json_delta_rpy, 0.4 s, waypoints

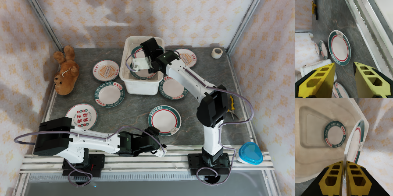R 446 -26 242, 68 13 -72, 70 17 69, 5. L 108 -41 95, 53 -48 -70, -60 36 -71, 40. Camera -170 -5 946, 50 0 -87, -1 -100 0

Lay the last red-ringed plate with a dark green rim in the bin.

{"right": {"position": {"x": 13.1, "y": 9.5, "z": 25.3}, "rotation": {"roll": 1.8, "pitch": -4.6, "yaw": -2.1}, "grip": 0.00}, "left": {"position": {"x": 9.0, "y": 14.0, "z": -30.8}, "rotation": {"roll": 4.9, "pitch": -1.3, "yaw": 1.0}, "grip": 0.43}}
